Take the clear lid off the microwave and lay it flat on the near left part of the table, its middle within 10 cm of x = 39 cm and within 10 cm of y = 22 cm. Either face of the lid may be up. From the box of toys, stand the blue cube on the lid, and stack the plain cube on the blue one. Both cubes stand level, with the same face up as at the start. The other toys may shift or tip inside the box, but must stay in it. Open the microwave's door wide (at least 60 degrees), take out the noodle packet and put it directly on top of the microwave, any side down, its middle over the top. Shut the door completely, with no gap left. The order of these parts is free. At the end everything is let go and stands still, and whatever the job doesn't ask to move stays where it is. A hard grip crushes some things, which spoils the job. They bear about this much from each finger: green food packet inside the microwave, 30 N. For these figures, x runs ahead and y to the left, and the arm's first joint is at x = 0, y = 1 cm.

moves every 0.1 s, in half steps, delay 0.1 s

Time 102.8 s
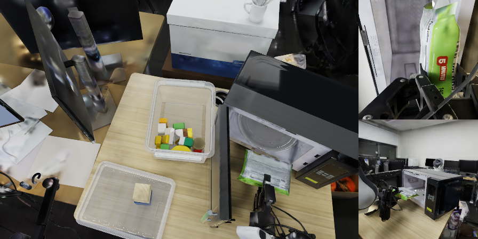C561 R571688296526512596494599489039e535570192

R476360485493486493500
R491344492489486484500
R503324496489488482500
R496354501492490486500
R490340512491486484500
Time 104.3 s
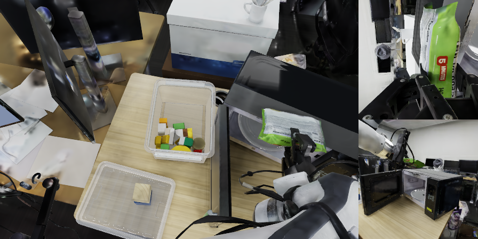C561 R575639312518534592495594466039e473558207

R549482598501492504500
R551480601503492505500
R557482602502494502500
R557482608502494502500
R551480591506492501500
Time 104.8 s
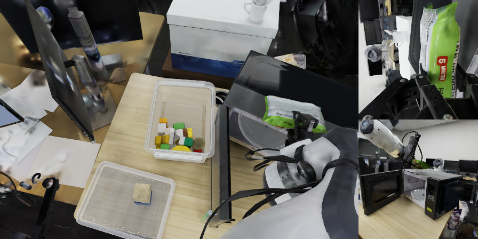C561 R580641326517541589493591459039e494557205

R547488586506492501500
R545498577506494501500
R539502574504494499500
R536502570504494499500
R535500555504494499500
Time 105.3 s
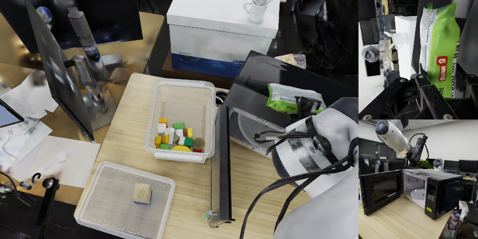C561 R584641337515543589492590458039e514560204

R534500547504496499500
R533500541504496499500
R529502540504496499500
R527502540
R528504538
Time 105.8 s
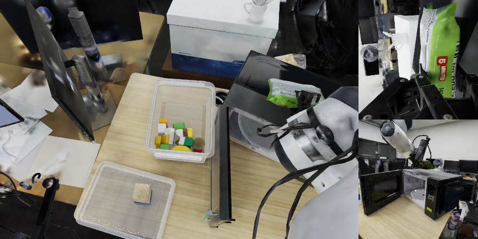C561 R586642342514544589492590457039e522564205

R528504538
R528504534
R528502527
R526502523
R525500519
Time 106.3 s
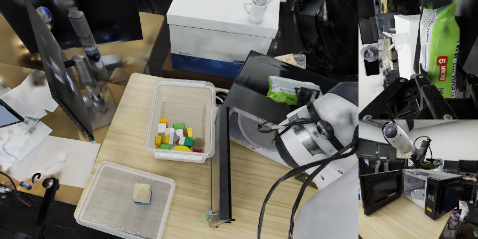C561 R586642345514544589492590457039e525566207

R523500518
R521500518
R518502515
R512502512
R507502507
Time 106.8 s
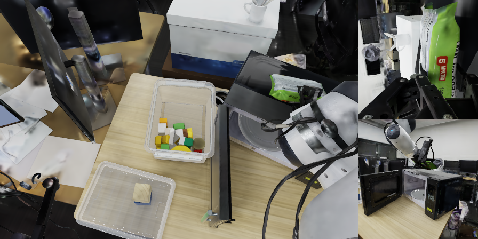C561 R589642347514543589492590458039e527567207

R501500504
hold
R496496499
R496496497
R497498495
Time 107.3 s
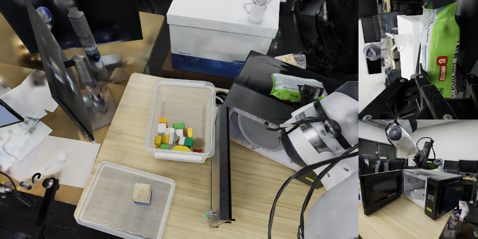C561 R589643348513542590493591459039e529568208

R499498496
R499498496
R499498496
R499498496
R499498496
R497508495498500500521
R497520495498500500521
R497530495494500501518
R497540495492500501508
R494536479491500502500
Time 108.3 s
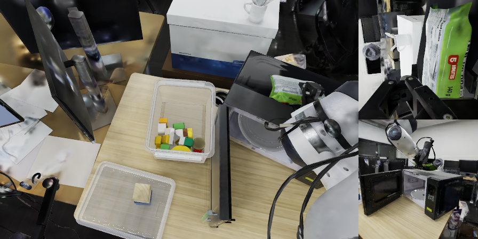C561 R590643348513542590494591458060e529568208

R491530462493500503500
R488522441495502503500
R485512424
R472500420496496499500
R461492422495488493500
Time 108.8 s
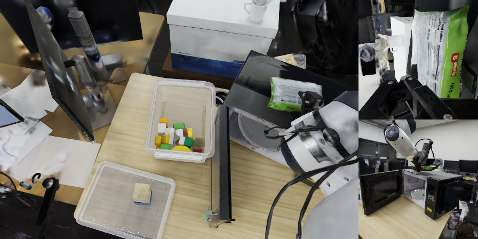C561 R590647341514545588494589456060e526566206

R445488435490478486500
R432488447484470479500
R423490453480464476500
R420490457478462474500
R420490457476462473500
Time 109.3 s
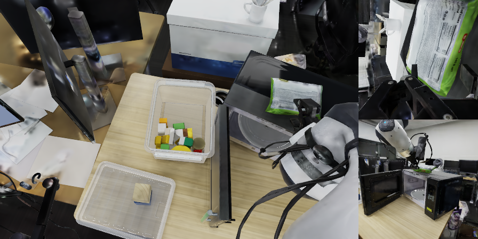C561 R582642333505548588514587452060e511559203

R425490456477462471500
R427490456477462471500
R431490455477462471500
R433494457477462469460
R435496458479462470460
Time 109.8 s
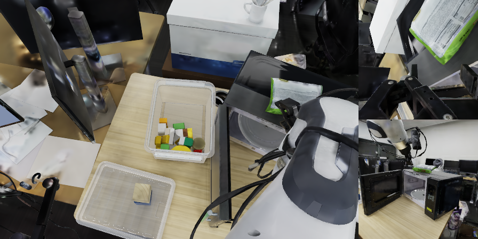C561 R569638328494558581543575450059e492556205

R434502461479460468460
R431508465479460468460
R428514471481460468463
R427516475481458468473
R427518475481458468483
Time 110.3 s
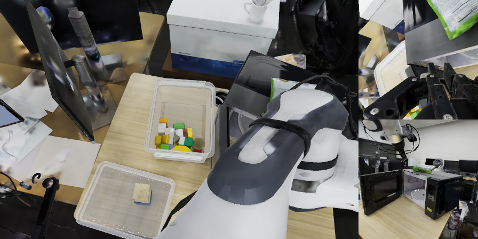C561 R558637324488569571569557456012e476558207

R429518475481458468493
R429518475481458470500
R429518475481458470500
R429518475481458470500
R431518475481456468500
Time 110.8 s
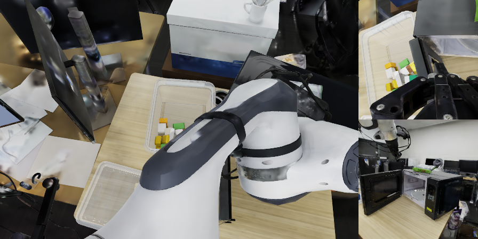C561 R545639321487579559589536471000e465560207

R431518475481456468500
R431518475481456470500
R431518475481458470500
R433518476481458470500
R435538468481460470500
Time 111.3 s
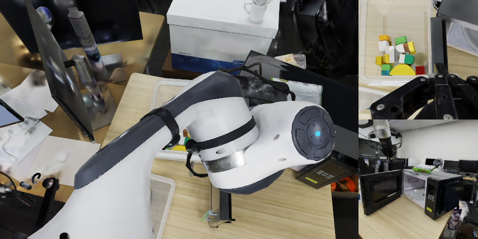C561 R532641319490588547599514494000e454564205

R436558462483462472500
R455556467485472481500
R474566467490484488500
R491568470495492495500
R496570475498494498500
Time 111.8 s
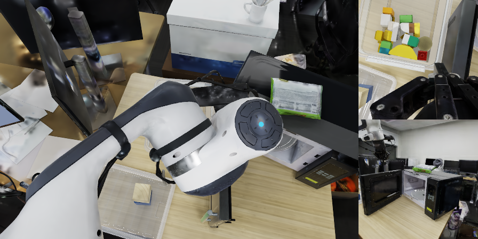C561 R522648313495593538599500511000e445568202

R495566481
R494556489
R492542497
R490536500
R489532504
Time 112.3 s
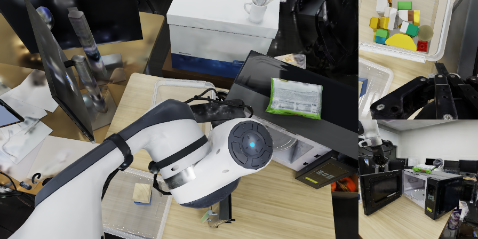C561 R522656309496593536599499512000e444569201

R489532504
R489532502
R491532502
R491534502
R491528504
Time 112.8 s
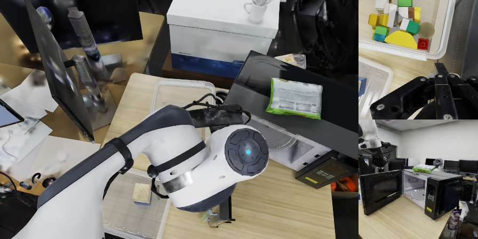C561 R522660307497593536599499512000e444569201

R491524506
R490518508
R490516510
R490514510
R490514510
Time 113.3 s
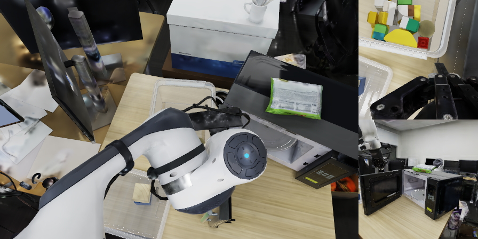C561 R522661307497593536599499512000e444569201

R492514509
R497510508
R499504504
hold
hold
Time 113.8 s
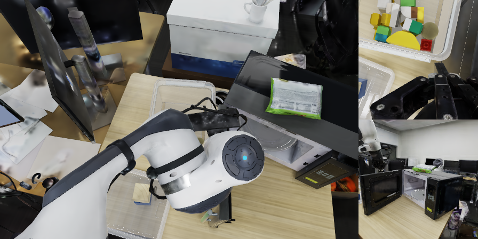C561 R520663308495593537599500513000e445568201

R504498503
R504496503
R502496502
R502496502
hold
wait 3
